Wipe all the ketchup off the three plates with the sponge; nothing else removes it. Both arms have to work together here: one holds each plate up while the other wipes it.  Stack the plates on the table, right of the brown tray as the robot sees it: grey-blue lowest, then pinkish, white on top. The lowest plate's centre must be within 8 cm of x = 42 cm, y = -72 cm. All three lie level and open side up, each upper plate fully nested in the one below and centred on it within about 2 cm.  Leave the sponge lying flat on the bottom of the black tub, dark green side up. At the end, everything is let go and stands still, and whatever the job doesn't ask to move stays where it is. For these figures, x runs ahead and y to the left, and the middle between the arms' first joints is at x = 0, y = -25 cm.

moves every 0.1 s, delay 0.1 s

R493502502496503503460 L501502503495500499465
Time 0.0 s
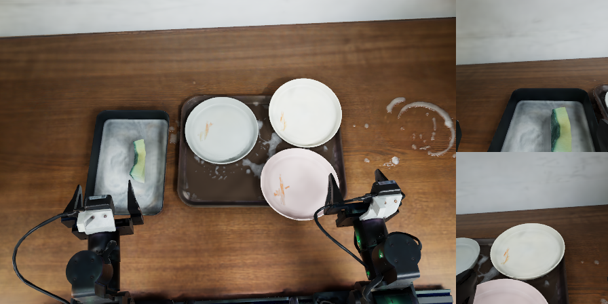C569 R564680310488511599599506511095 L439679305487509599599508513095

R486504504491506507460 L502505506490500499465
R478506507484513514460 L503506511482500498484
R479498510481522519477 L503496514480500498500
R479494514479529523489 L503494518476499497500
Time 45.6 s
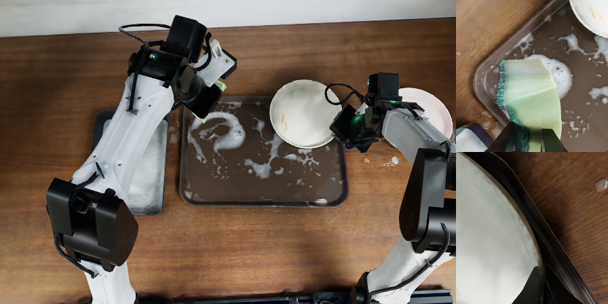C569 R567717347473593525576536447003 L490679351527592529575499434017

R486439502506501499498
R466439497510503496498
R445449490512504493498
R431466477509507492498
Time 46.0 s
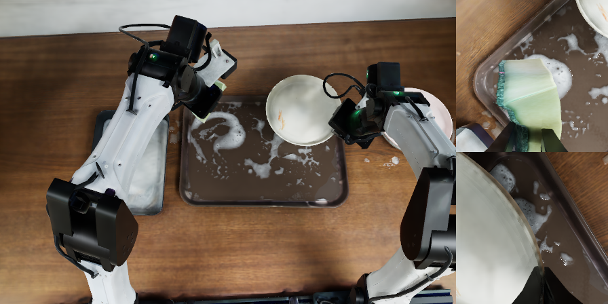C569 R558702345475592530579537451003 L490679351527592529575499434017

R432481466505510492498
R441488467504514491498
R448487471506516491498
R464487479506516492498
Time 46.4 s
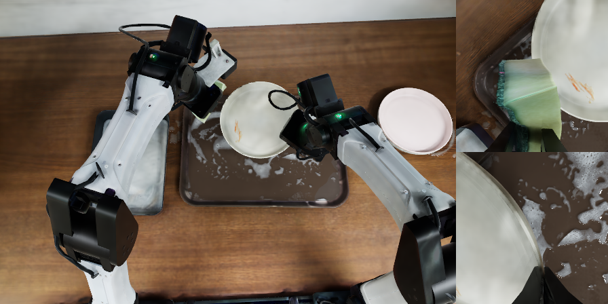C569 R534698334482593531582532452003 L490679351527592529575499434017

R478487485506515494498
R493486497507513497498
R499485504507510499498
R501485506507507500498
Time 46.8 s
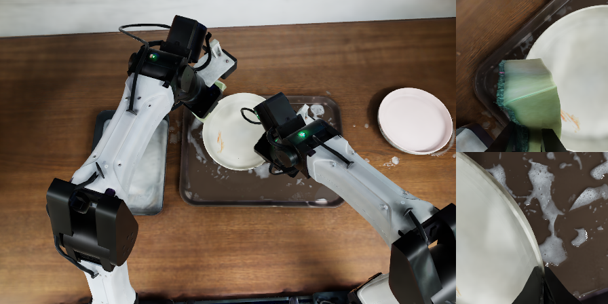C569 R526698328491594532580527446003 L490679351527592529575499434017

R500485506506505500498
R499486505506504501498
R498486505506503501498
R499487504505502501498
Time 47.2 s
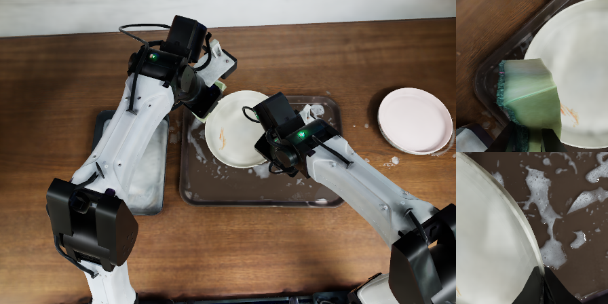C569 R526698328493594534578527443003 L490679351527592529575499434017

R499490504504501501498
R499493503503501501498
R499498502
hold
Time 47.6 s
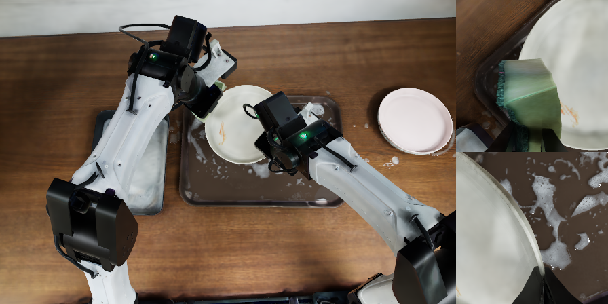C569 R526695329493592538577529443003 L490679351527592529575499434017

hold
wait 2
L509501499499502500490
L518502498499503501490
L526510499499505501490
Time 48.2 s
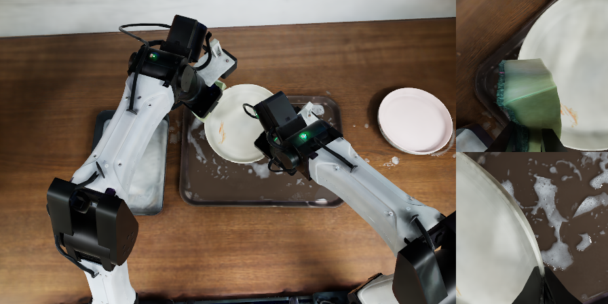C569 R526695330492592538577530443003 L490679352527592529575499434017

L531518498498505501490
L524524501499503501490
L515525504
L506522504
